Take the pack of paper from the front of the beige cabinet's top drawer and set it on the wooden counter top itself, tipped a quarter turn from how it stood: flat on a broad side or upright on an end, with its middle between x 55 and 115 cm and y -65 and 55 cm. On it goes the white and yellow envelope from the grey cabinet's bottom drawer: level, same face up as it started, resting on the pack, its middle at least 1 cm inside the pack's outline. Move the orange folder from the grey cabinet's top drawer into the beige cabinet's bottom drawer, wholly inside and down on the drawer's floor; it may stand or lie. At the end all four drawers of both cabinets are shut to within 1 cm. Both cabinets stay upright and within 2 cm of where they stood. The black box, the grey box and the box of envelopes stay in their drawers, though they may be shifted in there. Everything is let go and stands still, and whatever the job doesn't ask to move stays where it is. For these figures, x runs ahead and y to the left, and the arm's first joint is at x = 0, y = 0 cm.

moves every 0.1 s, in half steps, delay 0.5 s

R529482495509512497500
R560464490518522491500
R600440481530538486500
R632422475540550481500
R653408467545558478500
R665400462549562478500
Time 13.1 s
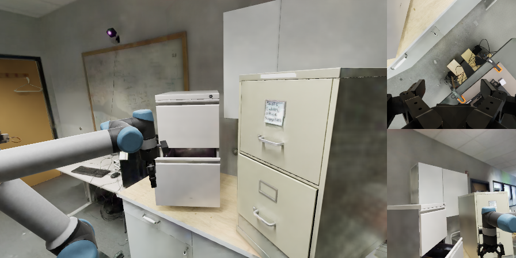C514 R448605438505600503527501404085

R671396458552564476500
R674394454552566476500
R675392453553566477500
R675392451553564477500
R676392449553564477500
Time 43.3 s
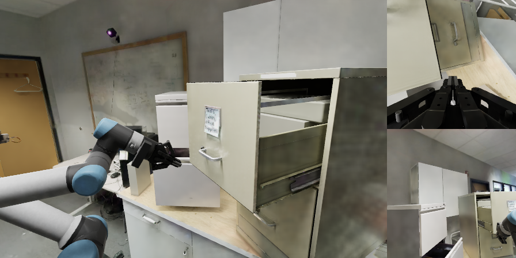C514 R480576422581554520446584492002

R536498513
R541498517
R559500527
R576500537
R600500549
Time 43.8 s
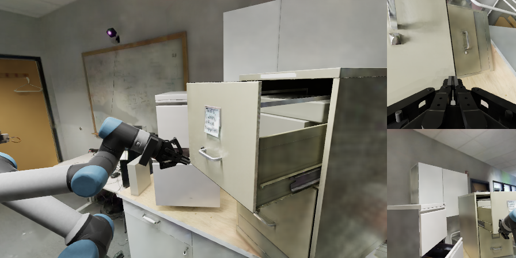C514 R488572418584550518451586489002

R620500559
R634500566
R643500571
R647500572
R648500574
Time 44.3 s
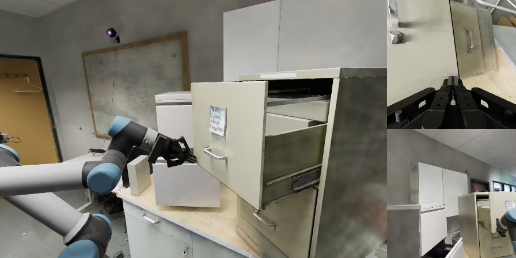C514 R496572422584551518451586488002

R650500575
R650500575
R638500567
R625500561
R602498549
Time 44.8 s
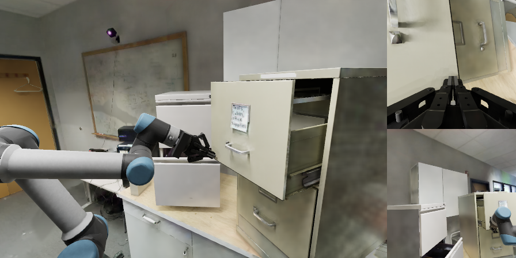C514 R514573431584551518451586488002

R584500539
R562498528
R546498521
R532498512
R523498507
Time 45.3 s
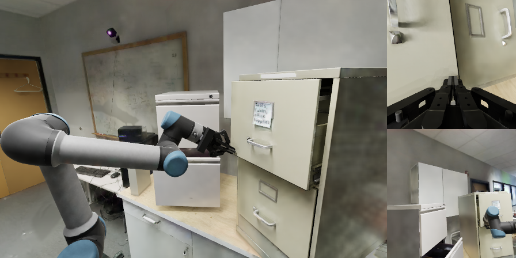C514 R537573443584551518451586488002

R514498502
R508498501
R504498499
R505498497
R503500497
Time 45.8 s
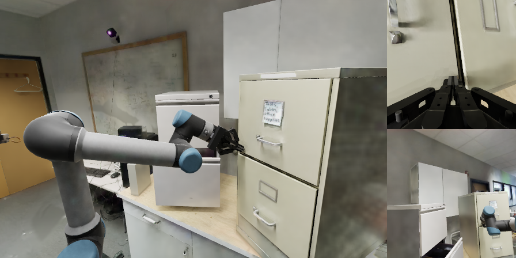C514 R544573447584551518451586488002

R503500497
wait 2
R478502483501500498537
R453504468501500498537
R446536439499494502537
R446568413498488506537
R465604399496482511526
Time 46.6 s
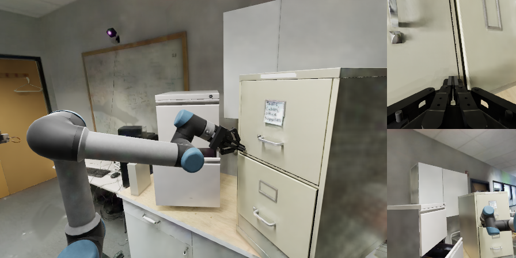C514 R545573448584551518451586488002

R483630390494476513512
R502646387493474515500
R517656388493472515500
R525660388493470515500
R533662391496470513500
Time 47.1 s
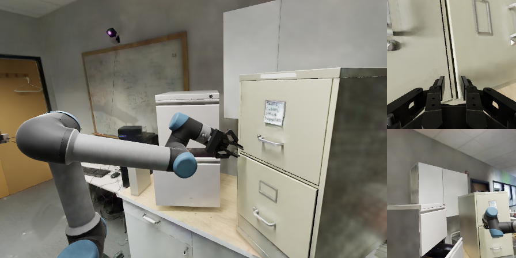C514 R540576442584551520451586487033

R534660393496470513500
R535658396496470513500
R531640409496474511500
R527622421497478510500
R518588445498486508500
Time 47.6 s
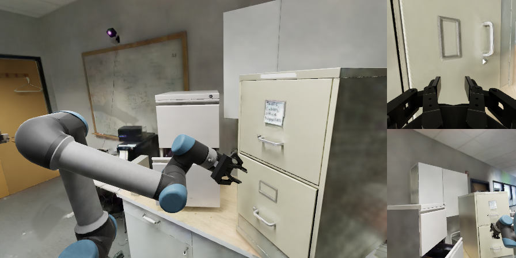C514 R541597426576558529447581477038

R510558463499492504500
R503534478
R500520487
R499512491
R498508493
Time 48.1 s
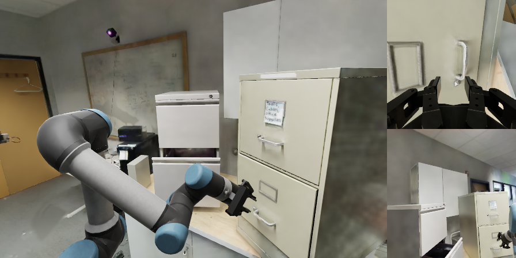C514 R546618412567563539446578467038

R497506495
R499504497
hold
hold
hold
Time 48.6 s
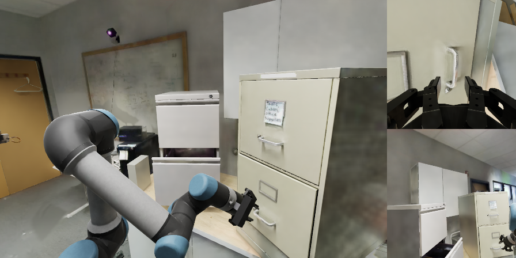C514 R547623409565564540446577465038

hold
R517516512500500500487
R534534524500500500487
R545542529500500500487
R552546533
R549542532
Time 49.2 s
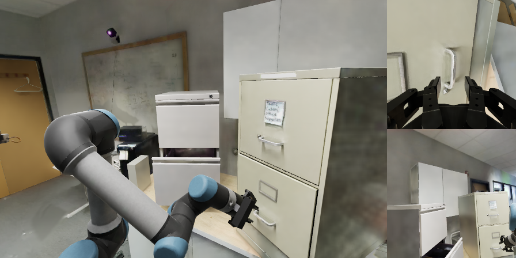C514 R547624409565564540446577465038

R545536529
R536528524500498500492
R529522520500498500492
R521512513500498500475
R514506509501500498475
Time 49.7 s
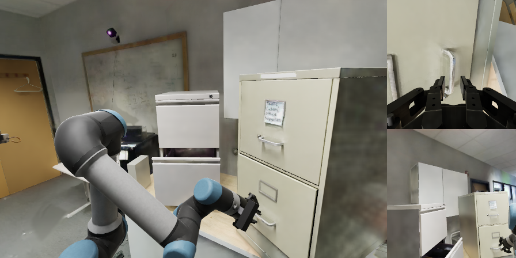C514 R552630412565565540445576465026

R510500507501500498481
R507498504501500498483
R505496506500500500488
R505496506500500500488
R505496506500500500488
